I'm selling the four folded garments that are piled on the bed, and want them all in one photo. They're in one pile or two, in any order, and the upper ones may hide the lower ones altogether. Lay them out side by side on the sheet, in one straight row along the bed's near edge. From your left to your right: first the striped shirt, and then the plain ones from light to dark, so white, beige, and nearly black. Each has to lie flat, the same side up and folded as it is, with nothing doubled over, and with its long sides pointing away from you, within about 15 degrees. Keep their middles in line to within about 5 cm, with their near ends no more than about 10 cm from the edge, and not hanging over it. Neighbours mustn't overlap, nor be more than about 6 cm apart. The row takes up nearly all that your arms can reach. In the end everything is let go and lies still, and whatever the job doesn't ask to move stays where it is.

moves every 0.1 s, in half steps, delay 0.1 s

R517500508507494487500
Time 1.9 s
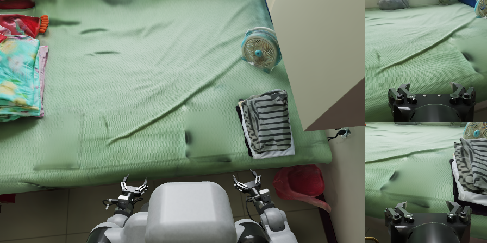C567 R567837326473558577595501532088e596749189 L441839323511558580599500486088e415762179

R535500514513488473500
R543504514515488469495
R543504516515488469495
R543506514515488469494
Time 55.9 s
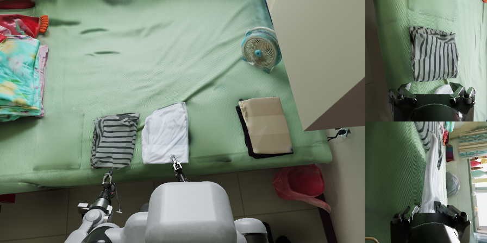C567 R480869355462528588496404529034e565795239 L410839322501567574501426567087e381745192

R518492446496500500509e541486472
R514500445
R519494450496500500500
R533486449494502499500
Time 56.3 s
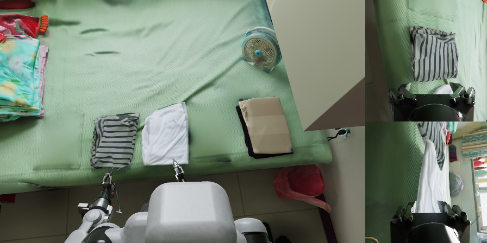C567 R483868347462531587496405531049e571793235 L410839322501567574501426567087e381745192

R531494455494502499500
R540484478494504499500
R559476490492508497500
R573474491492508497500e542470462
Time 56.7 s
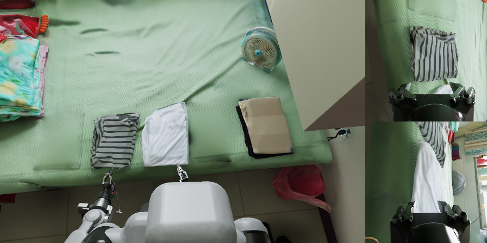C567 R491866340464535586495407536049e578789229 L410839322501567574501426567087e381745192

R545478493494504499500e522480466
R549480491494506497500
R559476490492506497500
R571476489492508497500
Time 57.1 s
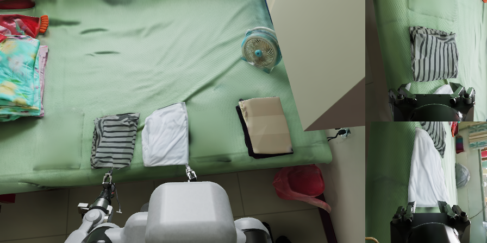C567 R502862338468540586495409541049e585784223 L410839322501567574501426567087e381745192

R549480495496506498500
R545484493494504499500
R561482492492506499500e523470468
R575478496492506495500e526464464
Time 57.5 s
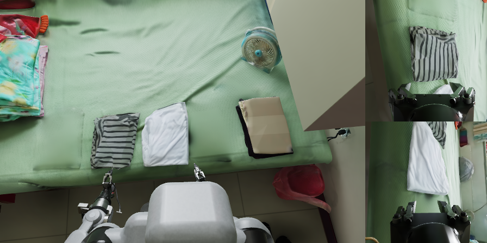C567 R511858337471544585495411545049e592779221 L410839322501567574501426567087e381745192

R549484495494506497500
R551486497494504497500
R561486496492504499500
R576482500492506497500
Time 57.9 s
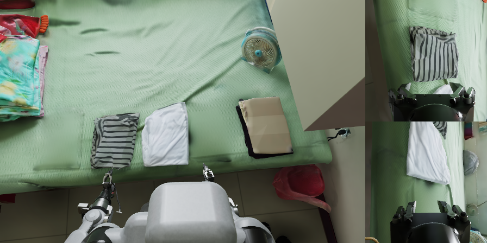C567 R525855336475549583495413550049e597773216 L410839322501567574501426567087e381745192

R548486499496504498500e514476481
R548490499496504498500e512476481
R562490498492504497500
R576486502492504495500
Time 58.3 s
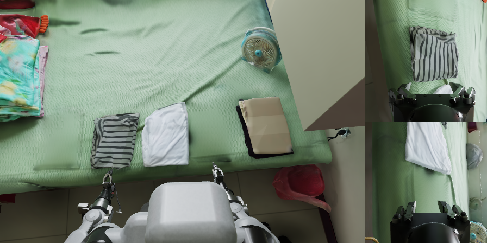C567 R537852336479553582495416553049e602766214 L410839322501567574501426567087e381745192

R550488501496504498500
R548492501494502497500
R562492502492504497500
R578486508494504495500e526462499
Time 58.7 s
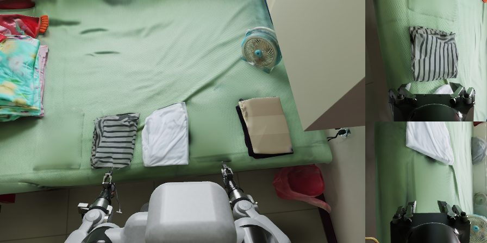C567 R549850337482557580495418557049e608760214 L410839322501567574501426567087e381745192

R548492501
R552494501494504497500
R564494501492504497500
R576488508494504495500
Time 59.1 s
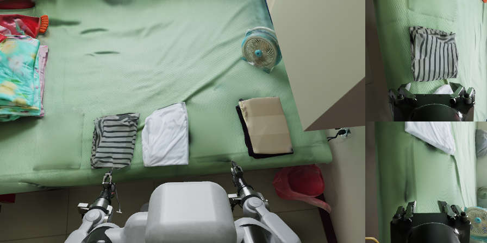C567 R561848338484561578495421561049e613753214 L410839322501567574501426567087e381745192

R552494503496504498500
R552496501494504497500
R564494501492504497500
R580490506492504495500
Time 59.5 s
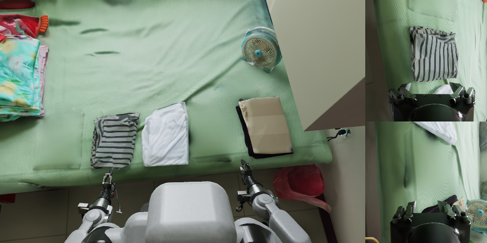C567 R572846339487564576495423564049e617747215 L410839322501567574501426567087e381745192

R554496502494502497500
R554496502494502497500
R566494501494504497500
R580490506494504495500
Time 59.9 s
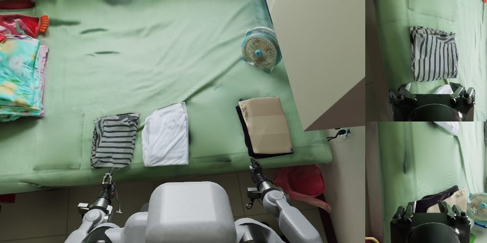C567 R584844340489567574495426567049e620740217 L410839322501567574501426567087e381745192

R554498502494504497500
R556496502494504495500
R566494501492504497500
R576490506492504495500
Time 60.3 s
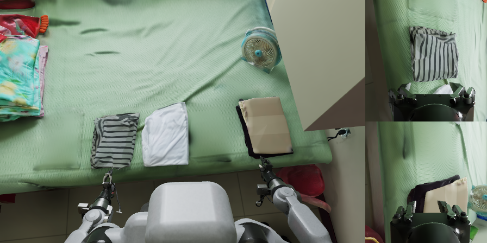C567 R596843341492570571496428570049e622735218 L410839322501567574501426567087e381745192

R556494502494504495500
R546498501
R542498500496502500500
R544496501496504498500
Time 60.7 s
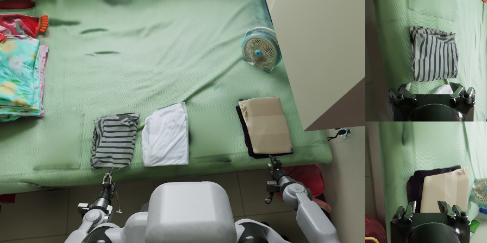C567 R607841342494572569496431572049e624732219 L410839322501567574501426567087e381745192

R534496502
R526500499496502498500
R524500498
R520498500
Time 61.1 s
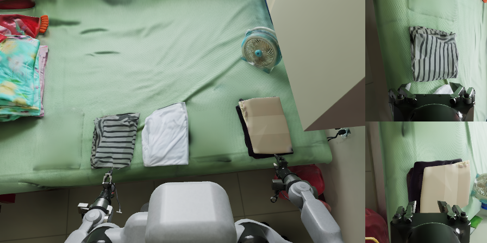C567 R613840343496573568496432573049e624730220 L410839322501567574501426567087e381745192

R520500498
R518500500496502500500
R518500500
R514498501
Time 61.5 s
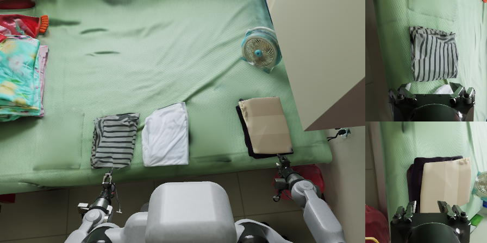C567 R616840343497574567496433574049e625730220 L410839322501567574501426567087e381745192

R510502497
R504502496
R504502498
hold
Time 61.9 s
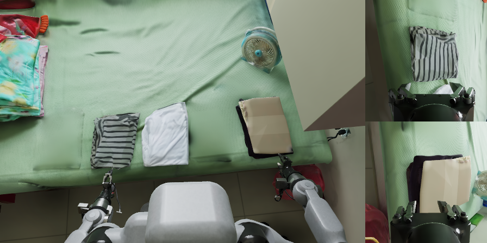C567 R617840343497575567496433574049e625729220 L410839322501567574501426567087e381745192

hold
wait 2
R499522514486500501500
R497542530474498503500
R501538546472496503500
